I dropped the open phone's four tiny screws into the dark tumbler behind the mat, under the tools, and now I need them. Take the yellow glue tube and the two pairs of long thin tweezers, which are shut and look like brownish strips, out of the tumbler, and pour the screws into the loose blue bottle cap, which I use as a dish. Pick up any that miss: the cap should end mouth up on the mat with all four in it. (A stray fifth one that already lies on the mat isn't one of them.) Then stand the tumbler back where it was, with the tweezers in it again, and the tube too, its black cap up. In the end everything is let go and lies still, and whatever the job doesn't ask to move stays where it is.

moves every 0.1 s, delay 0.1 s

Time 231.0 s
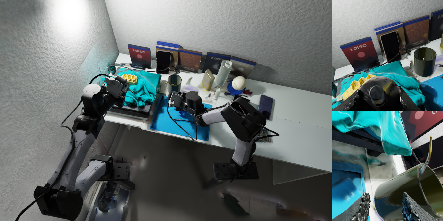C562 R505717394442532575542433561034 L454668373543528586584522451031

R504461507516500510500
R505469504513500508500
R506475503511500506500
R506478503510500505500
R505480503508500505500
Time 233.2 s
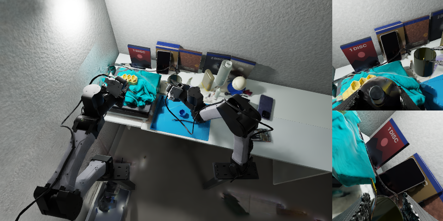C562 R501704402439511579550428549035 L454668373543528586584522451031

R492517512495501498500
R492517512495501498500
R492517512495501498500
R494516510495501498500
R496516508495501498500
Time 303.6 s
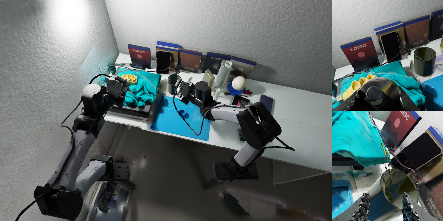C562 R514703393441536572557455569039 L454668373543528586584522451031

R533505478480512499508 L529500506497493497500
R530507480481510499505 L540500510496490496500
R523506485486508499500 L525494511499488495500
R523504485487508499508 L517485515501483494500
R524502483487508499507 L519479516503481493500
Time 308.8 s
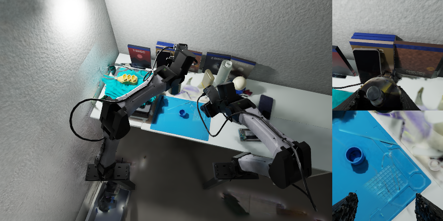C562 R546706367466581548581499559059 L509675414502546589599512492031

L504555508498505501500
L505547509500504499500
L505533510502504498500
L504526510503504497500
L503522509503504497500
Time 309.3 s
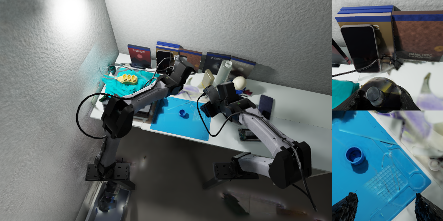C562 R546706367466581548581499559059 L509692414501549587598515490031

L503521509502503497500
L502520509501503498500
L501519508501503498500
L500519507501503498500
L499519506500503499500
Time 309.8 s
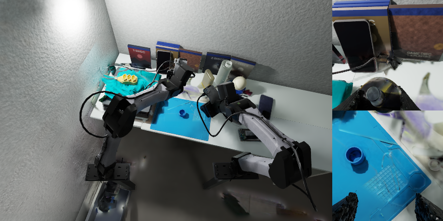C562 R546706367466581548581499559059 L510697415502548588599513490031

L499518507500503499500
L499518506500503499500
L499517506500503499500
L499515506500503499500
L499512506500503499500
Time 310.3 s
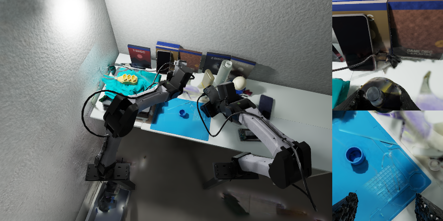C562 R546706367466581548581499559059 L510700415502547588599513490031

L498510505500503499500
L498510505500503500500
L498511504499503500500
L498508504
L501504503
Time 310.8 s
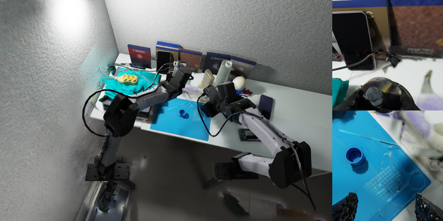C562 R546706367466581548581499559059 L509702416503548588599513489031

L502502501
L503501500
hold
hold
hold
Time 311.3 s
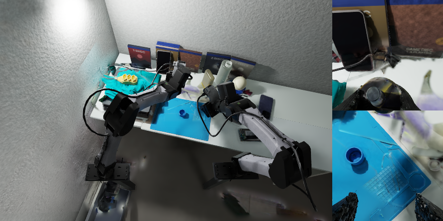C562 R546706367466581548581499559059 L510703416505548588598512488031

hold
hold
L500500499500500500520
L500500499500500500520
L500500499500500500512
hold
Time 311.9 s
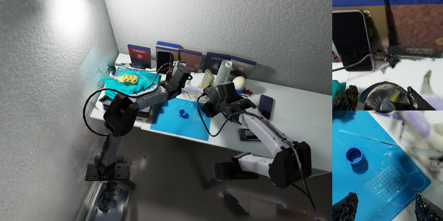C562 R546706367466581548581499559059 L510703416505548588598512488050

hold
hold
L499487484
L498475470
L495461459
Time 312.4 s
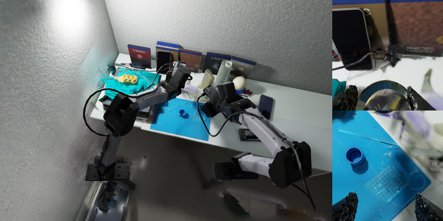C562 R546706367466581548581499559059 L509705415505550587598514487050

L495441451502499498500
L485429453504497497506
L472433457503496498506
L460444462501495500511
L455452464499495501508
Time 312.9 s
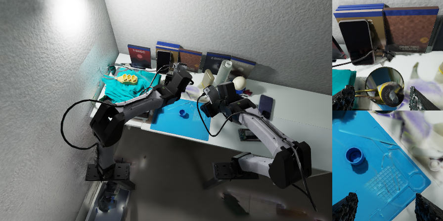C562 R546706367466581548581499559059 L507685399509546588598511485058

L455455464498496502512
L454455464498496502508
L464468472499496502500
L474482481499496502500
L483496489498497502500
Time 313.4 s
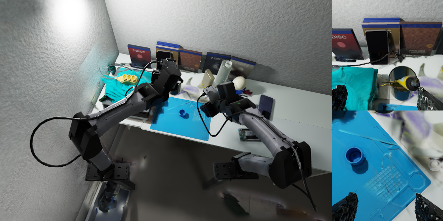C562 R546706367466581548581499559059 L496669390508545589598510486070

L487502492497497503500
L488499493498497502500
L489496493499497501500
L490494494
L492492496
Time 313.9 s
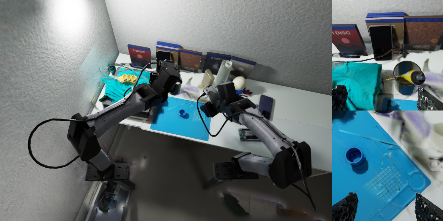C562 R546706367466581548581499559059 L495672389506548587598513486070

L495492497
L498495498
hold
hold
hold
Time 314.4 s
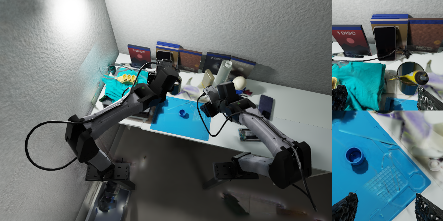C562 R546706367466581548581499559059 L492670388504548588599513489070

hold
hold
hold
hold
hold
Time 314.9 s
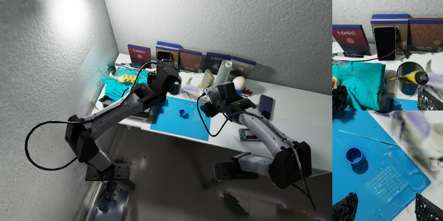C562 R546706367466581548581499559059 L493670388504548588599513488070

hold
hold
hold
hold
hold
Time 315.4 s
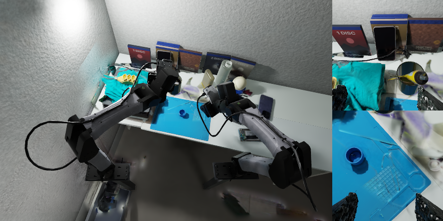C562 R546706367466581548581499559059 L493670388504548588599513488070

done
